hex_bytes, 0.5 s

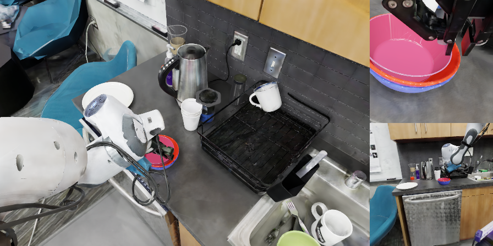R -66 701 456, 43 89 15, 81 -31 -49, 19. Camera 910, -1 76 65, 100 1 0

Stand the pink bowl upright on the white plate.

7EF7E386D7FE7F07F9C7B
